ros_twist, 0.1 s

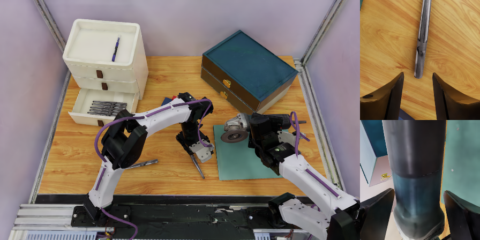R 307 -245 145, 78 -28 -57, -59 0 -81, 71. L 255 -10 55, -30 -18 -94, -53 85 1, 37. Camera -158 15 971, 50 2 -86, 1 -100 -1

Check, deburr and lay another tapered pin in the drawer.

right_twist: {linear: {x: 0.000, y: 0.000, z: 0.000}, angular: {x: 0.00, y: 0.00, z: 0.00}}
right_gripper: {position: 0.030}
left_twist: {linear: {x: -0.005, y: 0.003, z: -0.002}, angular: {x: 0.03, y: 0.01, z: -0.02}}
left_gripper: {position: 0.038}
